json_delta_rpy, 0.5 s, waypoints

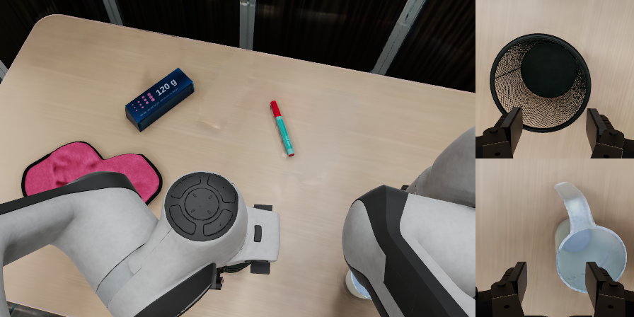R 367 -285 167, -4 0 -100, -100 0 4, 47. L 321 -4 134, 9 1 -100, -99 -9 -9, 51. Camera 178 -59 822, 42 7 -91, 15 -99 0

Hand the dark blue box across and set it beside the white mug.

{"right": {"position": {"x": 0.1, "y": 0.0, "z": -0.3}, "rotation": {"roll": -0.2, "pitch": -0.2, "yaw": 0.0}, "grip": 0.56}, "left": {"position": {"x": 123.1, "y": 94.7, "z": 5.8}, "rotation": {"roll": -0.3, "pitch": 2.6, "yaw": 18.8}, "grip": 0.75}}
